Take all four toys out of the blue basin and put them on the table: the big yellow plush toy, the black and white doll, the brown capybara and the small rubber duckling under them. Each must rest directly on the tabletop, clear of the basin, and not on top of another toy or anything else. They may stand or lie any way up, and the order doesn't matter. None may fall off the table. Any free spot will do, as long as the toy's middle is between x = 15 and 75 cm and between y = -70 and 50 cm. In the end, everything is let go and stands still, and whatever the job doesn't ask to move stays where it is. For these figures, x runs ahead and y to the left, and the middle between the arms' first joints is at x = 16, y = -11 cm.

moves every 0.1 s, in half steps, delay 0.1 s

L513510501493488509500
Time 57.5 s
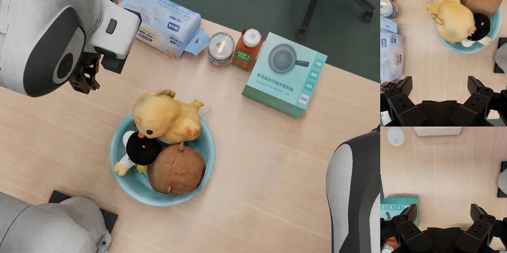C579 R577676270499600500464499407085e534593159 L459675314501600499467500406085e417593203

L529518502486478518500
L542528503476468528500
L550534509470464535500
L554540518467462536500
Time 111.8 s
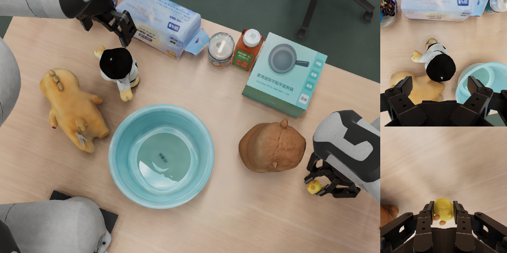C579 R574743262469590469568498426030e560590220 L456694336506598483589487456085e436584237

R508532522
R508528522
R509524524
R511518524
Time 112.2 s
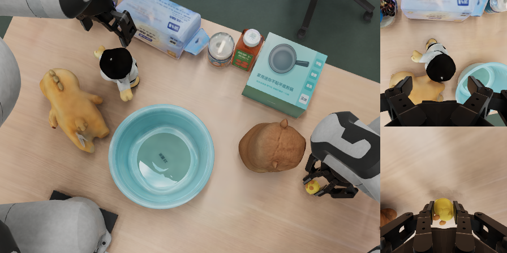C579 R574745262469590469568498426030e561591222 L456694336506598483589487456085e436584237

R511514524
R511512524
R511512524
R508512521
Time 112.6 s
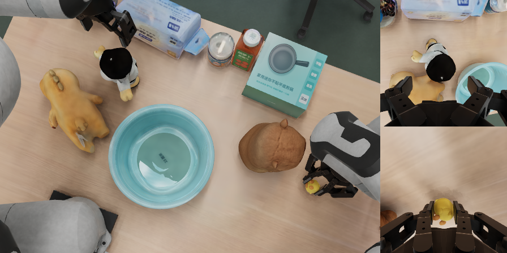C579 R574746263470590470568498426030e562591223 L456694336506598483589487456085e436584237

R506510515
R501508508
R499504503
hold
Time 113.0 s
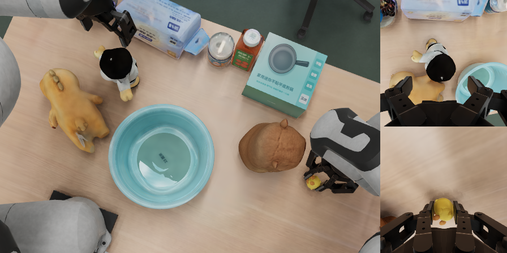C579 R575747265470591470568498427030e562592225 L456694336506598483589487456085e436584237

R499496498
R499494498
R499494498
R499494498
R499494498
R499494498
R499494498
R499494498
R499494498
R499496498
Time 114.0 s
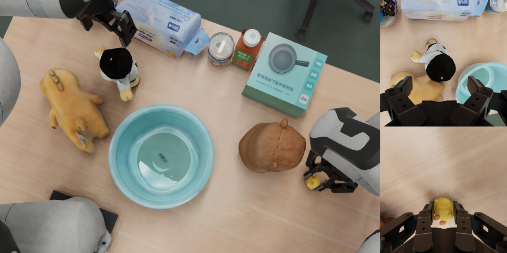C579 R575748265470591470568498427030e563592226 L456694336506598483589487456085e436584237

R499496496
R498498494
R498500494
R498500494
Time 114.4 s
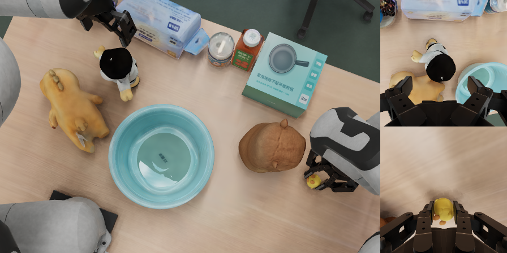C579 R576747265471591471568498427030e562592225 L456694336506598483589487456085e436584237

R498500494
R499500496499500498526
R499498498499500498526
R500498500499498498526
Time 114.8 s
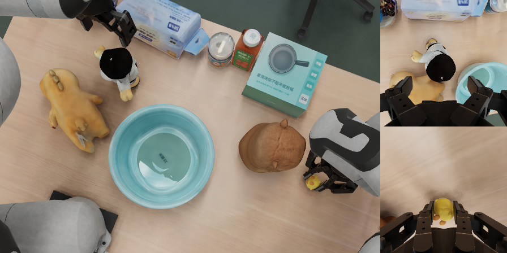C579 R575747265471591470568498426034e562592225 L456694336506598483589487456085e436584237

R503500501500498500517
R504500500
R504502499
R504502499
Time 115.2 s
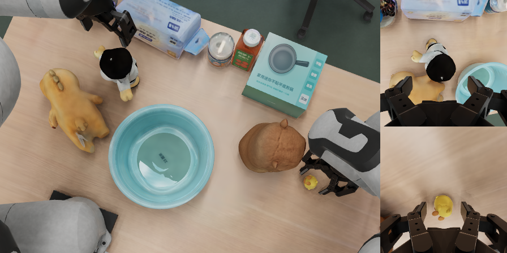C579 R575747265471591470568498426056e562592225 L456694336506598483589487456085e436584237

R504502499
R504502499
R504502499
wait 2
R515458511
R528414524
R536370533
R539340541
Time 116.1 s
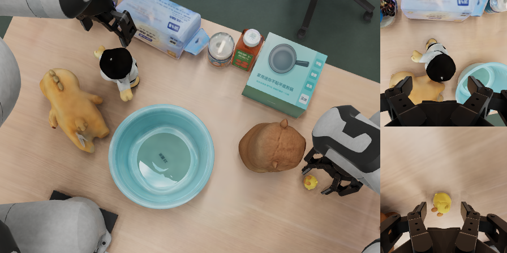C579 R576743266470590469569498427056e561591222 L456694336506598483589487456085e436584237

R530374529
R519420516502504495500
R510470503
R505500496
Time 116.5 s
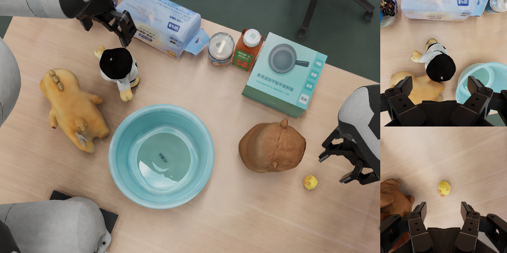C579 R580724271470591471569500427056e556587211 L456694336506598483589487456085e436584237

R503510492
R504510494
R503508497
R504506500
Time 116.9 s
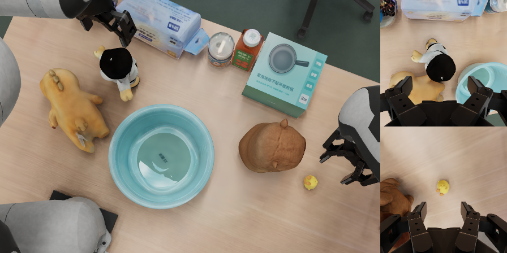C579 R580724270471591471568498427056e556586210 L456694336506598483589487456085e436584237

R501504504
R502502506
R501500508
R501500508
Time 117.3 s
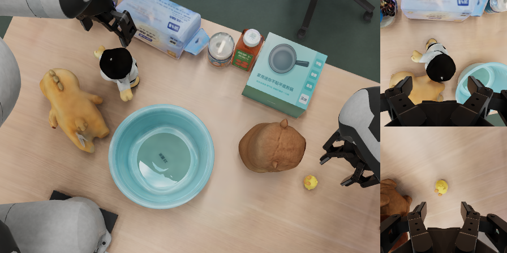C579 R580725269471591470568497426056e556586210 L456694336506598483589487456085e436584237

R503500507
R502500506
R503500503
hold
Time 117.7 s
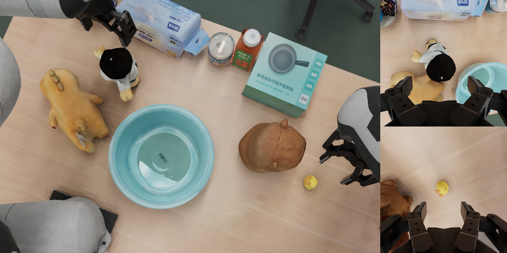C579 R580725270471591470568498427056e556586210 L456694336506598483589487456085e436584237

hold
hold
hold
hold
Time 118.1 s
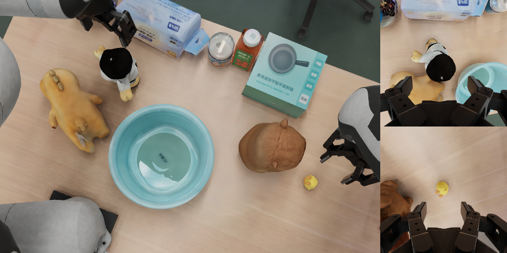C579 R580725270471591470568498426056e556587211 L456694336506598483589487456085e436584237

hold
hold
hold
hold
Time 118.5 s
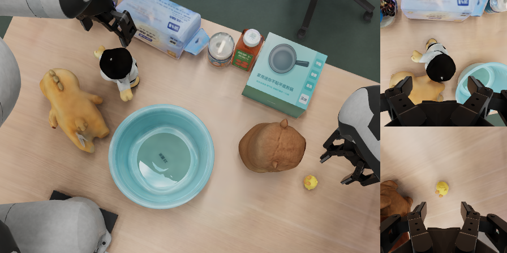C579 R580725270471591470568497426056e556587211 L456694336506598483589487456085e436584237

hold
hold
hold
hold
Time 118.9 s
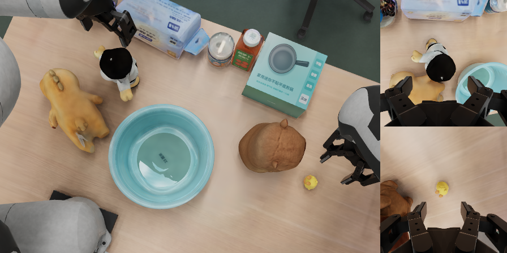C579 R580725270471591470568497426056e556587211 L456694336506598483589487456085e436584237

done
